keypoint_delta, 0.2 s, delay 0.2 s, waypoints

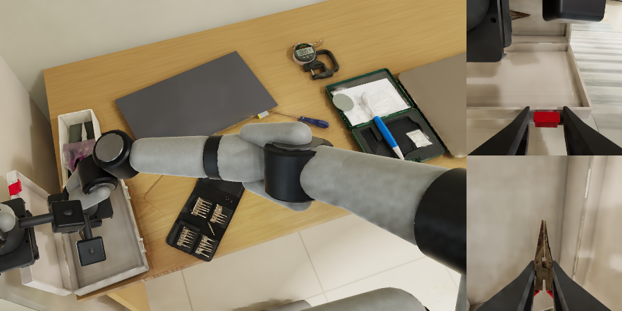R -295 782 257, -27 96 -10, -90 -28 -34, 15. L -332 657 170, -10 99 -3, 36 1 -93, 30. Camera 851, 0 88 47, 100 0 0

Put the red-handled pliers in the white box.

R500520500486496495514504505 L501500501498500504502500494
